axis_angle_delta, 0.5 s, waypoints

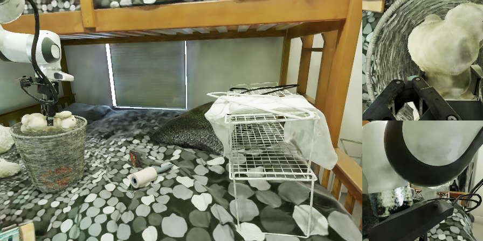R 209 523 301, -20 -12 -97, -15 98 -9, 57. Camera 193 -470 560, 52 80 -30, 83 -55 -4

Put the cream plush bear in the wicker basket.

position: -0.2 0.4 -11.3; rotation: -0.42 -0.82 0.39 1.8; gripper: 1.7
